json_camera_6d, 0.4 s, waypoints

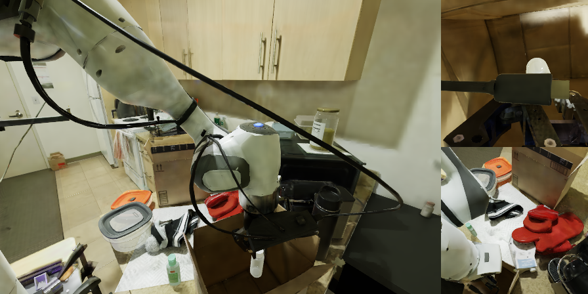R 102 276 473, 9 91 40, -96 19 -21, 26. Camera 611, 0 -93 -36
{"arm": {"position": [0.102, 0.276, 0.473], "rotation": [0.267, 0.368, -0.891, -0.959, 0.192, -0.208], "gripper": 0.026}}

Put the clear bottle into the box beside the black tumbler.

{"arm": {"position": [0.112, 0.332, 0.489], "rotation": [0.269, 0.352, -0.897, -0.956, 0.213, -0.203], "gripper": 0.000}}
